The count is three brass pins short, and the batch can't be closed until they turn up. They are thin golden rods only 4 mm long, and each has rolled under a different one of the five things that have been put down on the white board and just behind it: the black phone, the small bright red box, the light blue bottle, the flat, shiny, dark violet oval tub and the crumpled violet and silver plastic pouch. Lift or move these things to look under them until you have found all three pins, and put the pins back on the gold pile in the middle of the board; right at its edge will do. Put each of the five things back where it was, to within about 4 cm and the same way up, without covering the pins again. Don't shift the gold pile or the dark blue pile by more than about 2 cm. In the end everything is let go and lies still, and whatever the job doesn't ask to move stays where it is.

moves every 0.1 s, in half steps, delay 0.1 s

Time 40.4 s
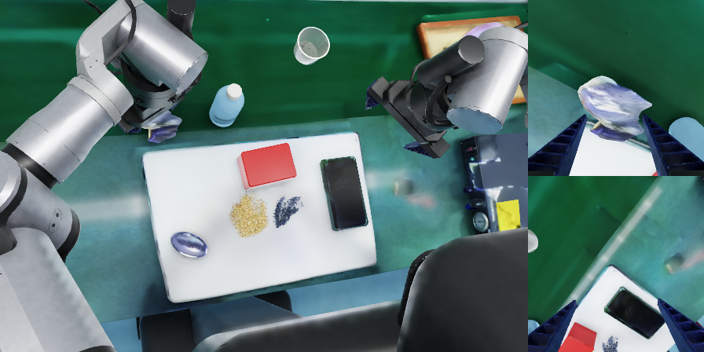C572 R609678311512598513574500433103e657597273 L503704314500600500577500564073e469623261

L504496504
L504496504
L504494504
L502496504
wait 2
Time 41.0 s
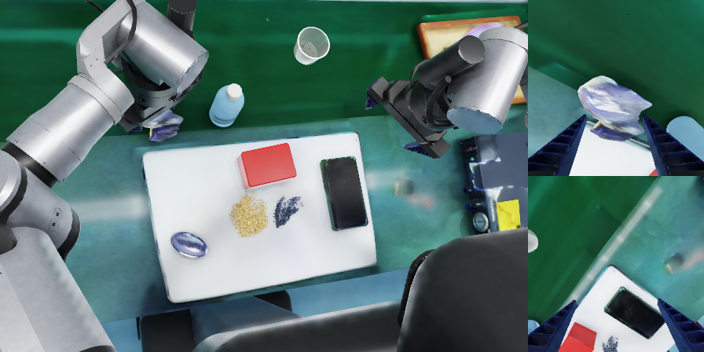C572 R609678311512598513574500433103e657597273 L503703314500600500577500564073e469623262

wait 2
L500482498
L502462496
L519474476
L534496451
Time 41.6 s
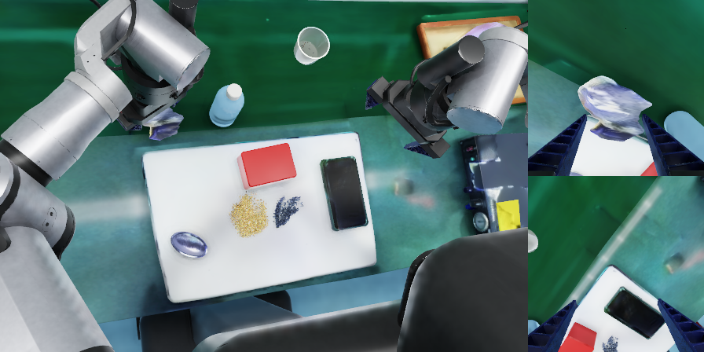C572 R609678311512598513574500433103e657597273 L504699313500600501576499565073e467622261

L549516423
L554524409
L559526404
L559524404e500522482
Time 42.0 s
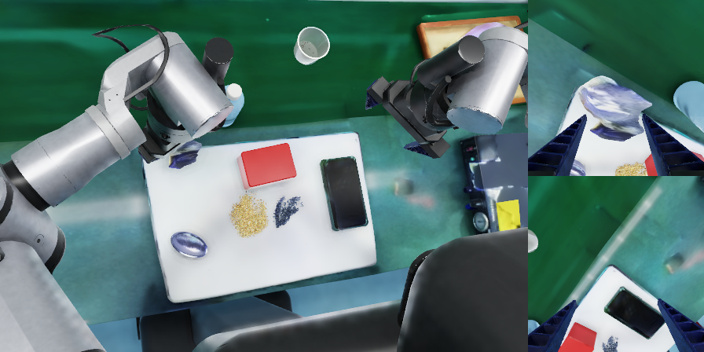C572 R609678311512598513574500433103e657597273 L514701299500600501576499565073e465626257

L553522417e503516488
L539522434
L522524462
L508528483
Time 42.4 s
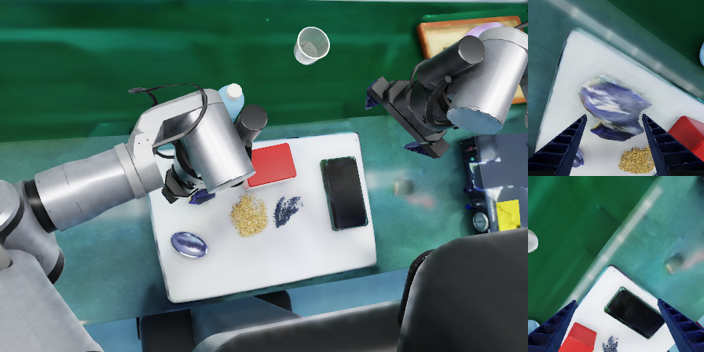C572 R609678311512598513574500433103e657597273 L523706284500600501577499564073e465630254

L500518496498500500531
L501508494498500500531
L502502496500500500525e499492508
L502502498500500500506e499492508
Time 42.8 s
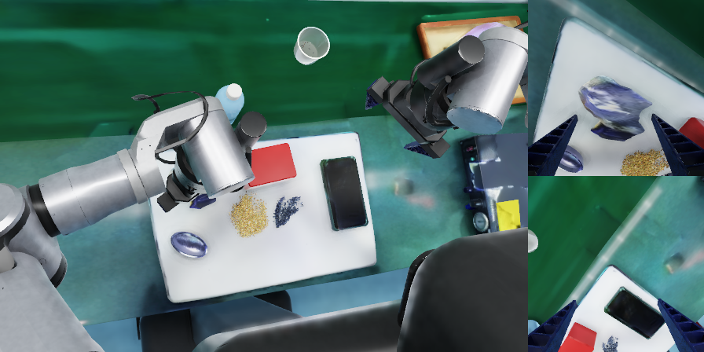C572 R609678311512598513574500433103e657597273 L523708283500600500577499564100e466632253

hold
hold
L500484498
L500466498
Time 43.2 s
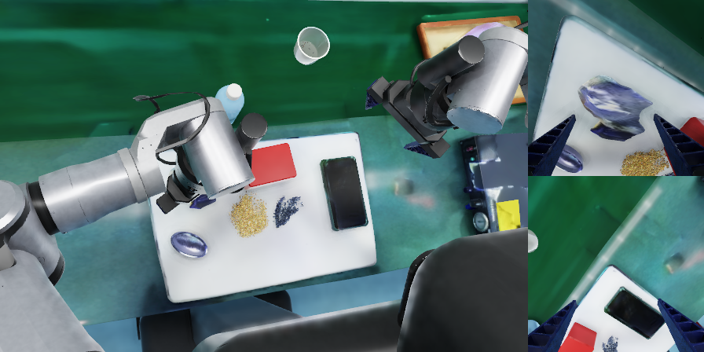C572 R609678311512598513574500433103e657597273 L523708283500600500577500564102e465631254

L498466484500492500461
L496478465500484500461
L493488435500466500476
L491490419500448500494e464504464
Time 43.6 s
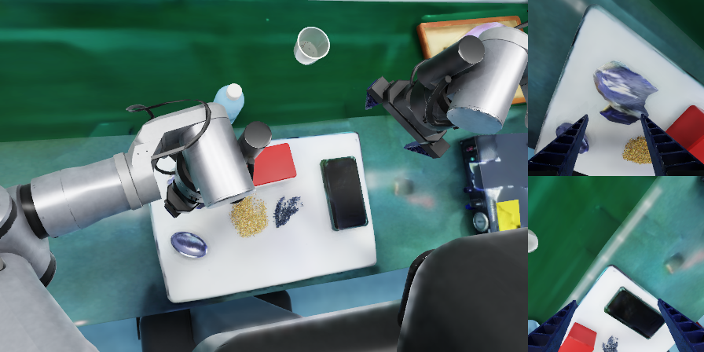C572 R609678311512598513574500433103e657597273 L523703278500600500569500572067e462630252

L492492409498448498500e464502462
L492494411500450500500
L492496425498466500500
L496496443498484498500
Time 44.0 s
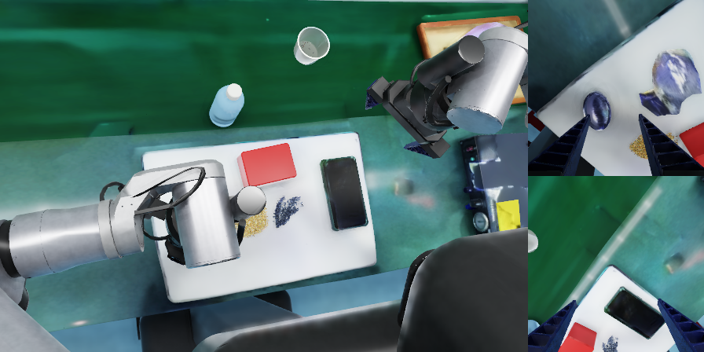C572 R609678311512598513574500433103e657597273 L521701261500600501536499593064e456632244

L497498473500492500500e488488501
L499500488e495486511
hold
hold
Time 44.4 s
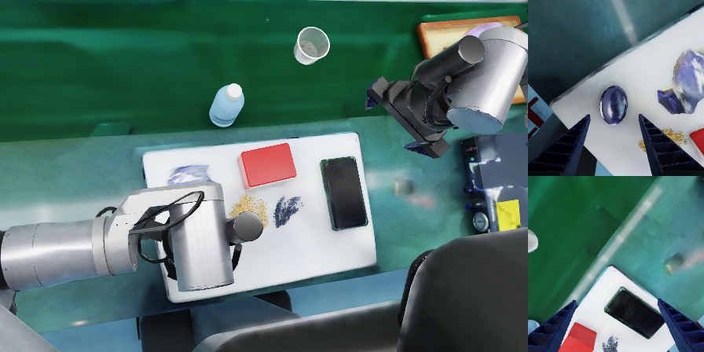C572 R609678311512598513574500433103e657597273 L520700256500600500531500595064e454631242

hold
L504512496500506500500
L511524495500512500500
L511530495498510500500
L506530497498506500500e507498511
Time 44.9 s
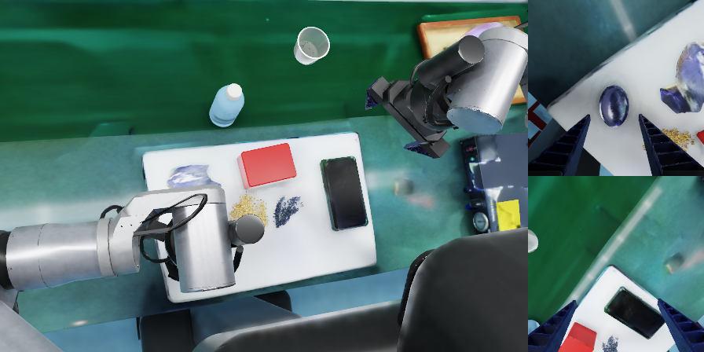C572 R609678311512598513574500433103e657597273 L521703255500600500536499593064e455632242

L502526498e503494510
L498522502
L498512502500500502460
L500504498500500500460
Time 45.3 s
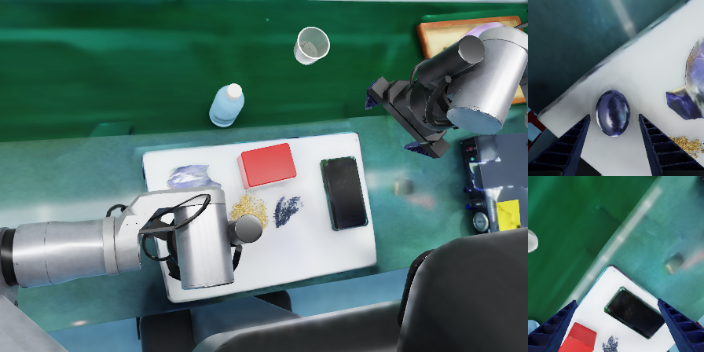C572 R609678311512598513574500433103e657597273 L522708255500600500538500593057e456632243

L500502498500500500460
L498502498500500500460
L498502498500500500460
L500502498500500500460
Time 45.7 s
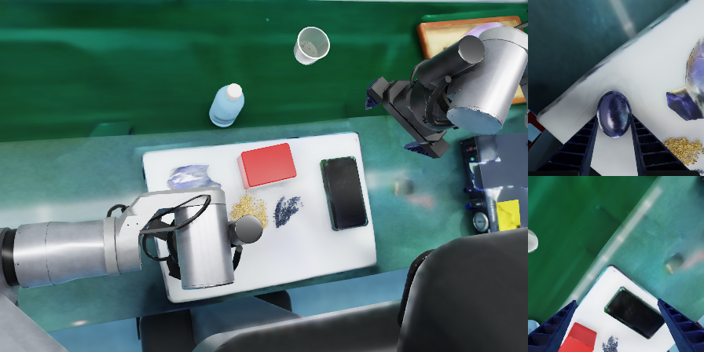C572 R609678311512598513574500433103e657597273 L522708255500600500538500593042e456632243

hold
L498482500
L496462502
L469468523
L442484536
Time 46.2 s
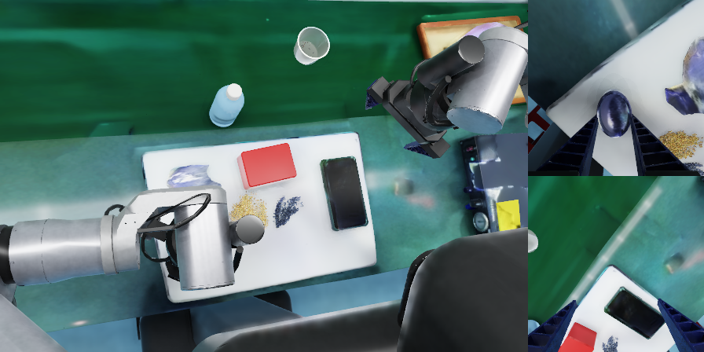C572 R609678311512598513574500433103e657597273 L520704255500600499538500592042e454629243

L419494545
L408498550
L402500554
L402500554
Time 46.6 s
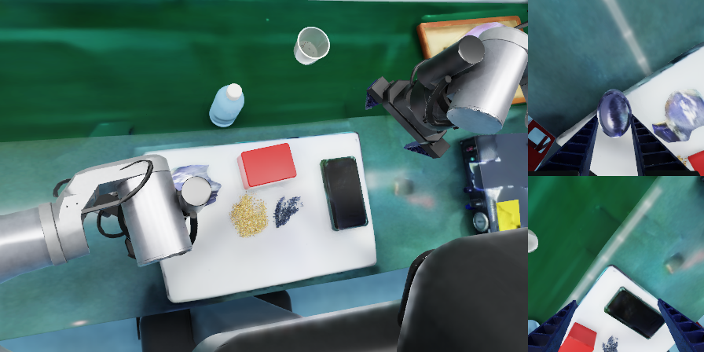C572 R609678311512598513574500433103e657597273 L504703264501600500539500592042e444619239

L421500544
L440500534
L470500517
L489498507
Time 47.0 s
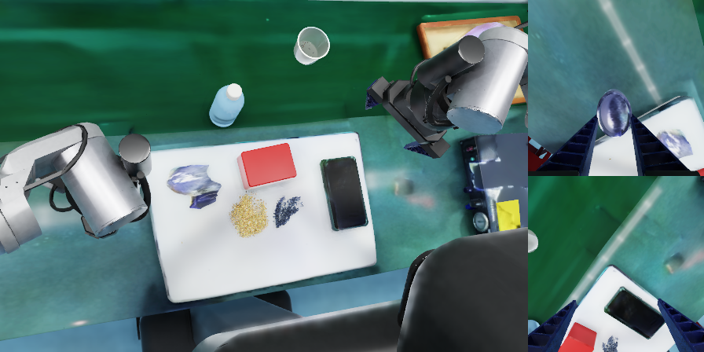C572 R609678311512598513574500433103e657597273 L489703272500600500538500592042e438611235

hold
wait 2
L502482502
L502466502
L499484506
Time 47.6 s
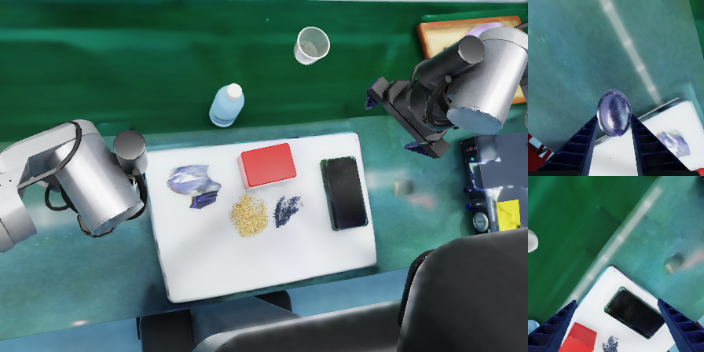C572 R609678311512598513574500433103e657597273 L489701271500600500538500593042e438610234

L500510504
L500540500
L500560496
L501554494
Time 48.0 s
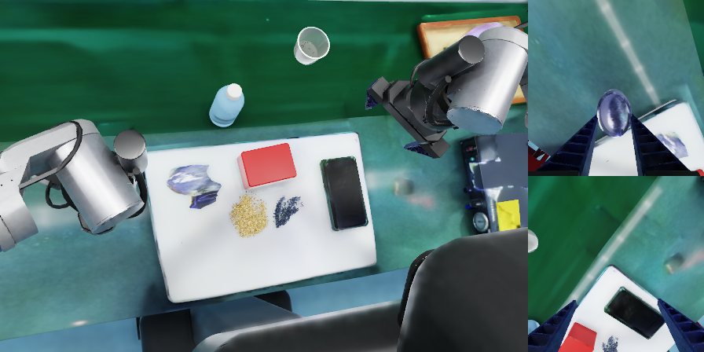C572 R609678311512598513574500433103e657597273 L489705273500600501538499592042e438612234

L500540496
L500530498
L498526496
L500516498500500500523
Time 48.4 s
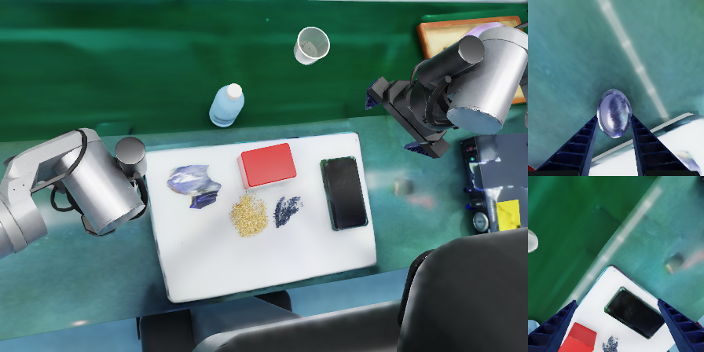C572 R609678311512598513574500433103e657597273 L489712272500600501538499593042e440616234

L500506498500500500523
L500502498500500500519
hold
hold
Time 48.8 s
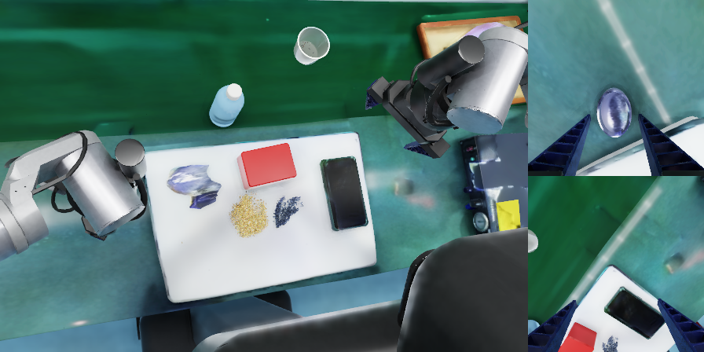C572 R609678311512598513574500433103e657597273 L489714272500600501538499593063e440617234

hold
L500482498
L502462498
L521454496500500500460
L540456486500500500460
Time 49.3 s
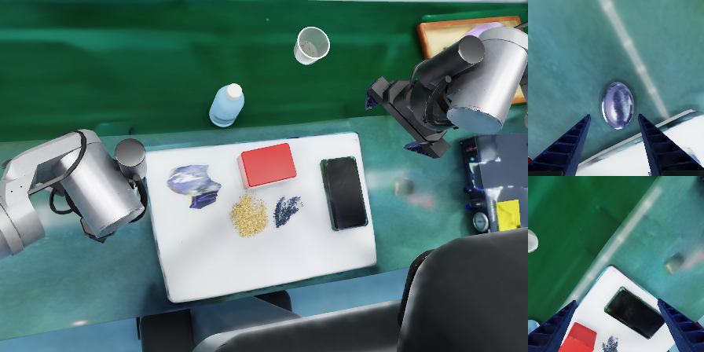C572 R609678311512598513574500433103e657597273 L489709271500600500537500593056e440615234

L572470468502502500467
L593484458502502500486
L601490445498504498495
L596490448e552564522
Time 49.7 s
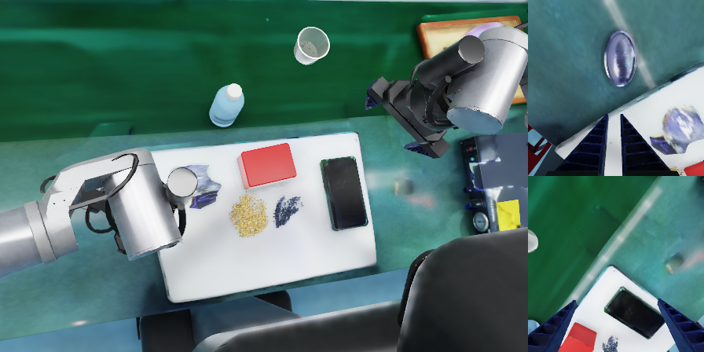C572 R609678311512598513574500433103e657597273 L504704263499600500536500593017e444620238

L579494458e548554519
L562498467
L530512483
L513524495
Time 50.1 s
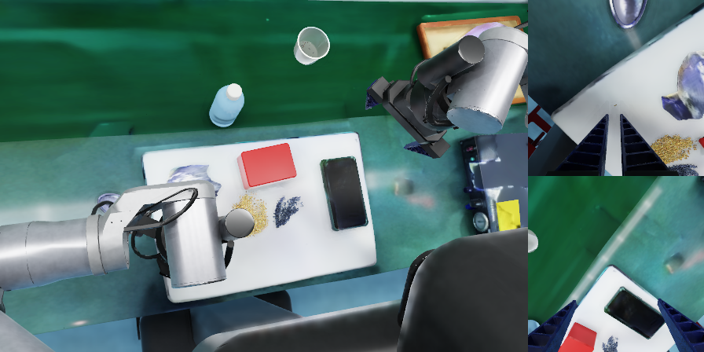C572 R609678311512598513574500433103e657597273 L519704256500600500537500593017e453629242

L500518498
L500504498
hold
hold
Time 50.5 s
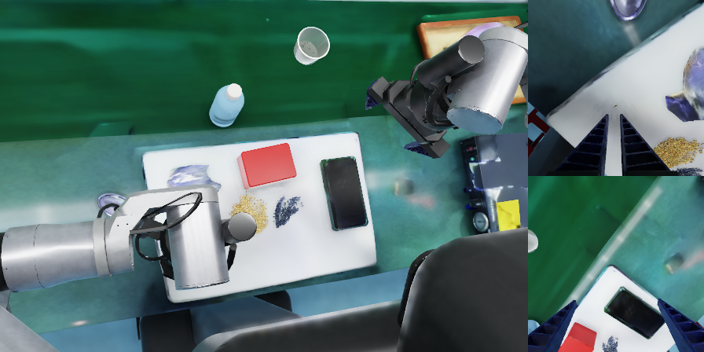C572 R609678311512598513574500433103e657597273 L519706255500600500538500593017e454631242

L496510502
L490518501
L488518499
L494512499
L498506500
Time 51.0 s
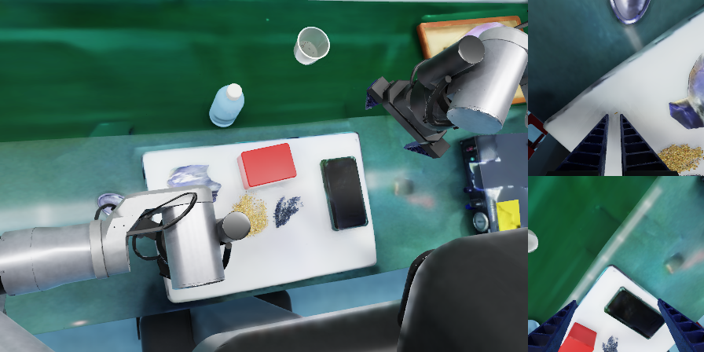C572 R609678311512598513574500433103e657597273 L518709255500600500538500593017e453631241

hold
hold
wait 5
L498504500500498500483
L498504500500498500483
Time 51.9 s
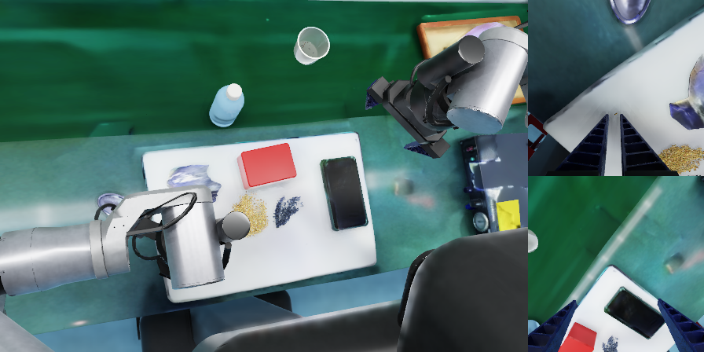C572 R609678311512598513574500433103e657597273 L518709255500600500538500593011e453631240

L498502502500500500495
hold
hold
hold
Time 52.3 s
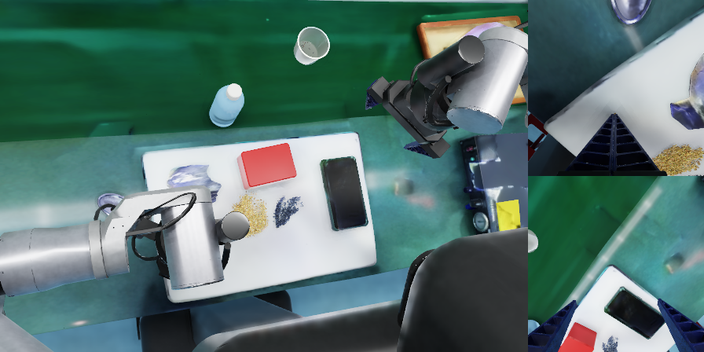C572 R609678311512598513574500433103e657597273 L518709255500600500538500593003e453631241

L500484502
L500466502
L523468515
L542482523
L569492532
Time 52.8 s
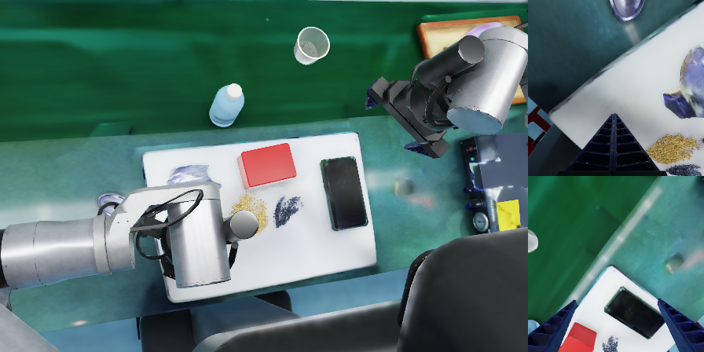C572 R609678311512598513574500433103e657597273 L521704256500600499538501593003e456631244

L586496540e581512565
L594498541e589504566
L590500542
L569502532
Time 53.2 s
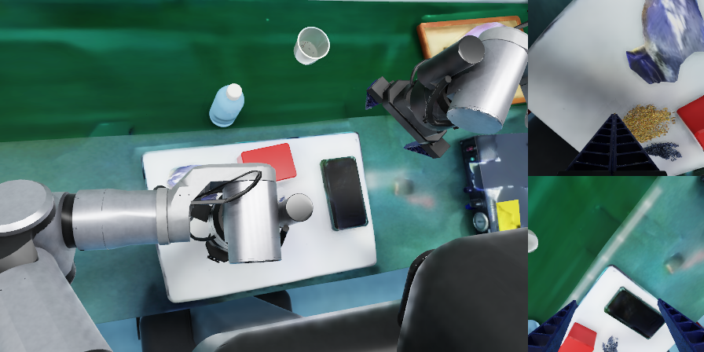C572 R609678311512598513574500433103e657597273 L539703263501600499538500593003e471634255

L550504524
L525516513e528488521
L508524505e508486515
L496516504
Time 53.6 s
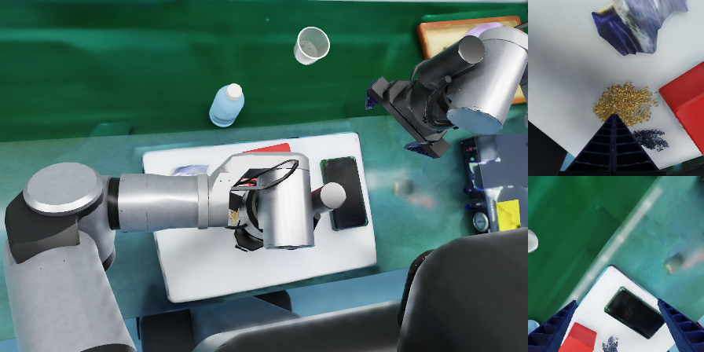C572 R609678311512598513574500433103e657597273 L549706267501600499538500593003e481634260

L498504504
L498500504
hold
hold
L500500502502500500514
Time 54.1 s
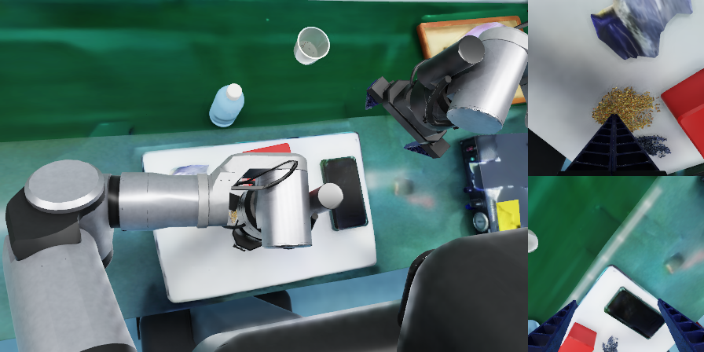C572 R609678311512598513574500433103e657597273 L548707267500600499538500593003e481633260

L500498502502500500509
L500498500500500500505
hold
hold
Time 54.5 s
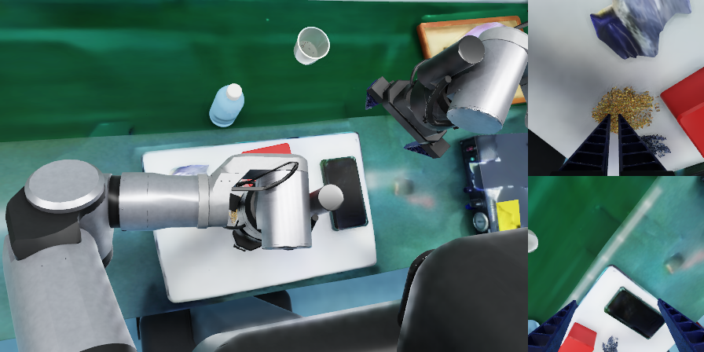C572 R609678311512598513574500433103e657597273 L548707267500600500538500593012e481633260

hold
L498482502
L498464502
L479470504500500500540
L455482505500500500540
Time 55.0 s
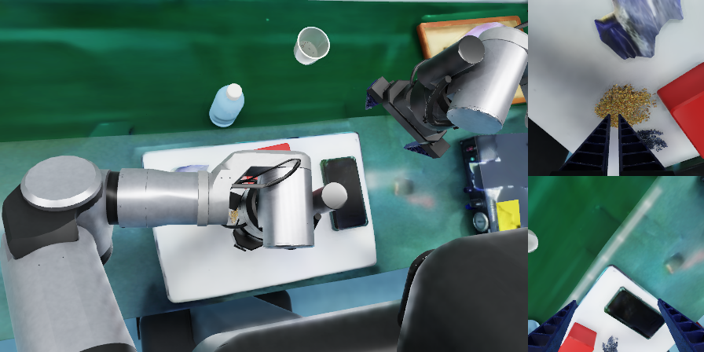C572 R609678311512598513574500433103e657597273 L547703267500600500538500593019e479631261

L423492508500500500538e425466490
L403496505500500498518e406460476
L391498506500500500507
L393498502
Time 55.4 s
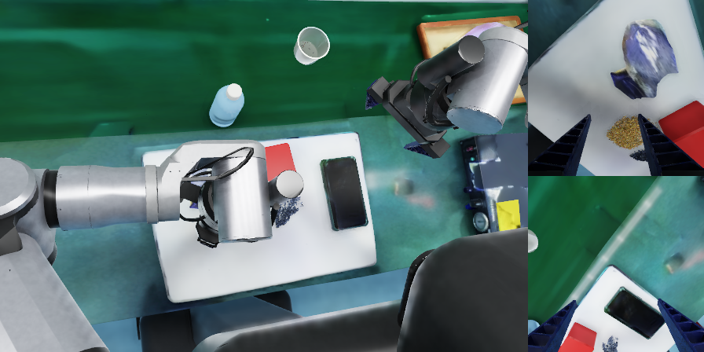C572 R609678311512598513574500433103e657597273 L529701269500600500538500593063e464624257

L393498506
L391500506
L393500506e431462432
L393498506e441462431
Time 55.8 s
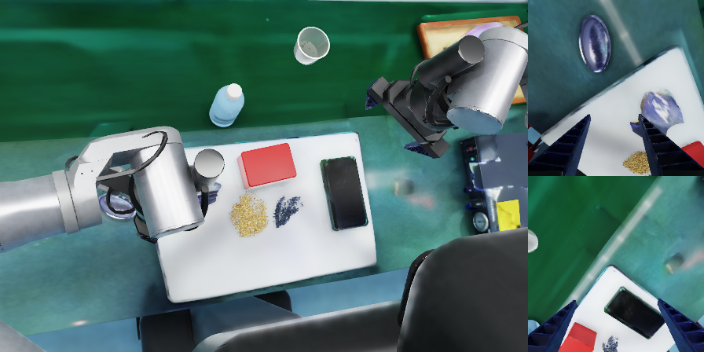C572 R609678311512598513574500433103e657597273 L506701271500600500538500592063e447615246

L413502505
L431508504
L466522500
L488536499
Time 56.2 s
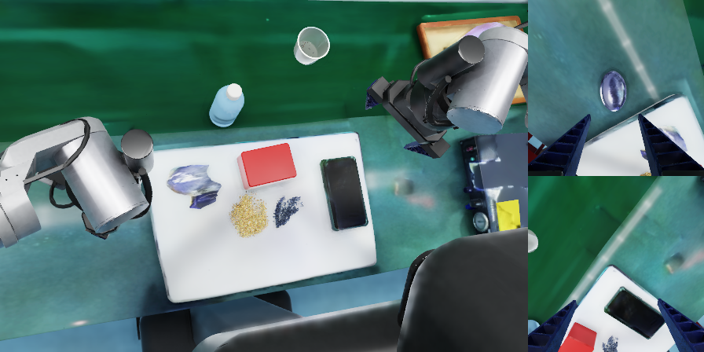C572 R609678311512598513574500433103e657597273 L489702273500600500538500593063e438609236

L501526494
L501510494
hold
hold
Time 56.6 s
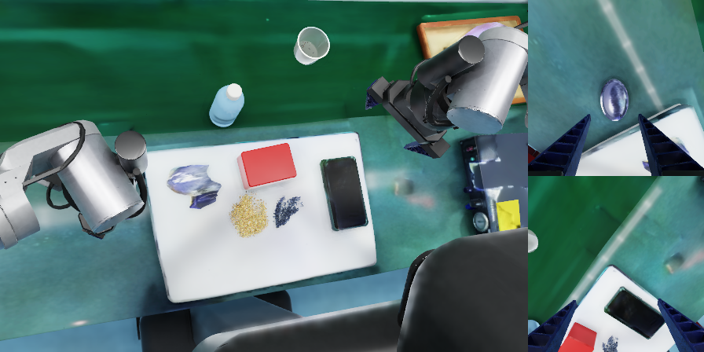C572 R609678311512598513574500433103e657597273 L488705272500600500537500593063e439611236

L502502498
L502502498
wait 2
L498514500500498500500
L496526502500496500500
L494530499
L496530500
L498526500
